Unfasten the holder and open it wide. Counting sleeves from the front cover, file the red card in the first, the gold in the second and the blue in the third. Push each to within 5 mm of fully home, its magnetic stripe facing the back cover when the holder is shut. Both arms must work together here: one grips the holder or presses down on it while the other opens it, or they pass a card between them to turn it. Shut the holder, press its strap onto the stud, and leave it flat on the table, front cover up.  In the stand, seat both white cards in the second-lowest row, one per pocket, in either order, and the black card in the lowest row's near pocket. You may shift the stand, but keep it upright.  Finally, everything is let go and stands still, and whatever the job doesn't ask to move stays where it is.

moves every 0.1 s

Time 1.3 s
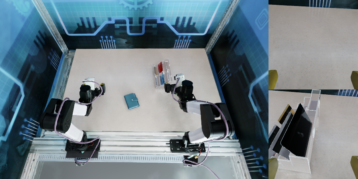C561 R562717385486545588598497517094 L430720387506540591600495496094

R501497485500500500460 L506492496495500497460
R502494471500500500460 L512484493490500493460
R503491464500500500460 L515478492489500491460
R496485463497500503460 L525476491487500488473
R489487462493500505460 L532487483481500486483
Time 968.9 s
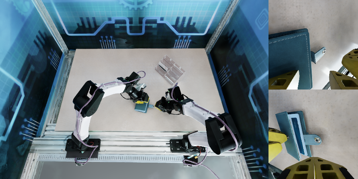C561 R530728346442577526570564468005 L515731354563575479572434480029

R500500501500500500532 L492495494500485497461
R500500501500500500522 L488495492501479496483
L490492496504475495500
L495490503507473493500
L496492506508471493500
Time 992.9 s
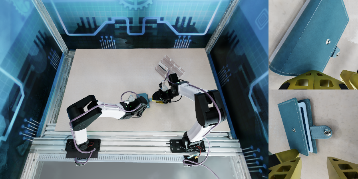C561 R529728356437577502577563497032 L514735351547573549549432555000

L488522491497501504500
L488522491497500504500
L488522491496500505500
L488522491496500505500
L488521491496501505500
L488521491496501505500
L488522491496501505500
L488522491496500505500
L488522491496500505500
L488522491496500505500
L488522491496501505500
L488521491496501505500
L488521491496501505500
L488522491496500505500
L488521491496500505500
L488521491496500505500
L488521491496501505500
L488522491496501505500
L488522491496501505500
L488522491496500505500
L488522491496500505500
L488522491496500505500
L488521491496501505500
L488522491496501505500
L488522491496501505500
R503502506500498500500 L488523491496500505500
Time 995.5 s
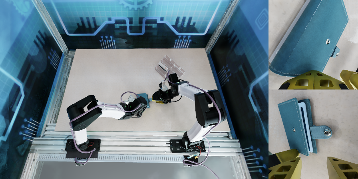C561 R529729356437577502577563497032 L514735351548573549549432554000

R506504512500497500500 L488523491496500505500
R506504513500496500500 L488524491496500505500
R507503511501496501500 L488524491496501505500
R506502506500495501500 L488525491496501505500
R505501505500495501500 L488525491496501505500
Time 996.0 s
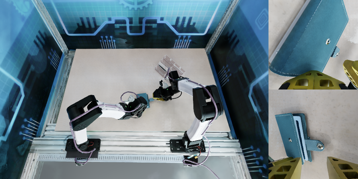C561 R531730362437578501578563500032 L514735351548573549549432554000

R504501504499495501500 L488526491496500505500
R503500503499495502500 L488526491496500505500
R502500500499496502500 L488527491496500505500
R501500497499497502500 L488528491496501505500
R500499495499498502500 L488529491496501505500
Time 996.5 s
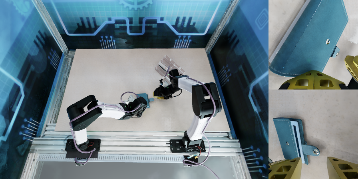C561 R532731364438578500578562502032 L514735351548572549548431554000

R500498495499498502500 L488530491496501506500
R500498495499498502500 L488531491496500506500
R500498495499499502500 L488532491496500506500
R499498496 L488532491496500506500
R499499497 L487532490496501506500
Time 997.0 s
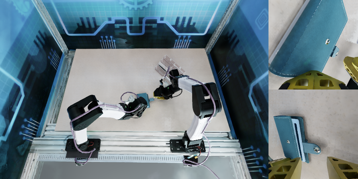C561 R532731364437578499578563503032 L515735351549572550547430554000

R500499497 L486532490495501507500
R500500498 L486532489495501507500
L486532489495501507500
L486532489495501507500
L486532489495501507500
L486531489495501507500
L486531489495501507500
L486532489495501507500
L486531489495501507500
L486531489495501507500
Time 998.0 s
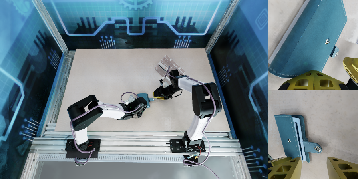C561 R532731363436577498577564503032 L515735351549571550547430554000

L486531489495501507500
L486531489495501507500
L486531489495501507500
L486531489495501507500
R499505500 L486531489495501507500
R498510500 L486531489495501507500
R496514501 L486532489495501507500
R495517503 L486531489495501507500
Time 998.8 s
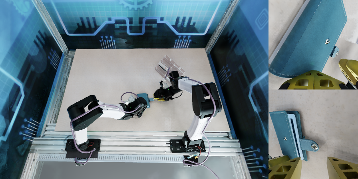C561 R532733362437577497577563502032 L515735351549571550547430554000

R495514505 L486531489495501507500
R496512505 L486531489495501508500
R496508504 L486531489495501507500
R496507504 L486531489495501507500
R492507502 L486531489495501507500
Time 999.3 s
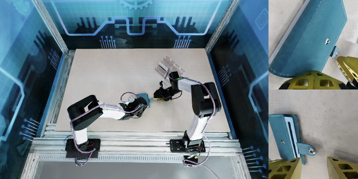C561 R532734362436577499577564502032 L515735351549571550547430554000

R488507501 L486531489495501507500
R485506500 L486531489495501507500
R484506500 L486531489495501507500
R484506500 L486531489495501507500
R484506500 L486531489495501508500
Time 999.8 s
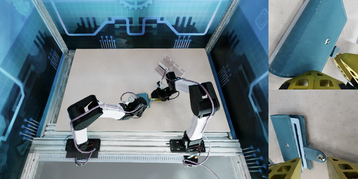C561 R527735362436577498577564502032 L515735351549571550547430554000

R488505500 L486531489495501508500
R492505501 L486531489495501507500
R496497502 L486531489495501508500
R498490502 L486531489495501508500
R495485502500500497500 L486531489495501508500
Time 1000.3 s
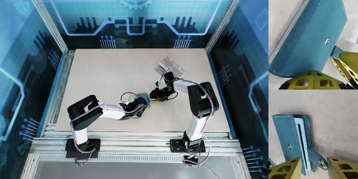C561 R525735361436577498577564501032 L515735351549571550547430554000

R492479503501500496500 L486531489495501507500
R486474504502499494500 L486531489495501507500
R482471505504500493500 L486531489495501508500
R480474505504500492500 L486531489495501508500
R481480504503501492500 L486531489495501507500
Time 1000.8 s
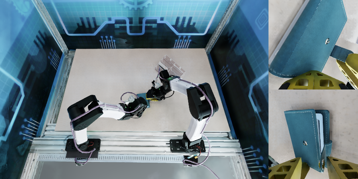C561 R519730360441581495581559502032 L515735351549571550547430554000

R486485505503502494500 L486531489495501507500
R489488506503502495500 L486531489495501508500
R490490506503502496500 L486531489495501508500
R490489506504501497500 L486531489495501508500
R488489506504501498500 L486531489495501508500
